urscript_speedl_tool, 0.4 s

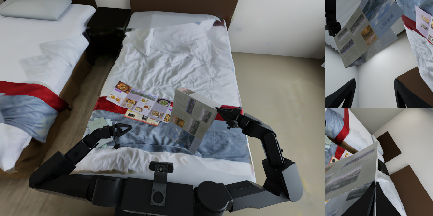R 271 652 451, -81 3 58, 32 -81 49, 1. L -161 868 465, 97 2 26, -16 82 56, 55. Camera 1152, 2 82 57, 100 -3 0

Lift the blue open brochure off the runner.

speedl(in_tool([0.224, -0.046, 0.144, 0.44, 0.49, 0.43]), a=5) # right
rq_move(255) # right
speedl(in_tool([0.026, -0.065, -0.058, 0.38, 0.29, 1.05]), a=5) # left
rq_move(95) # left
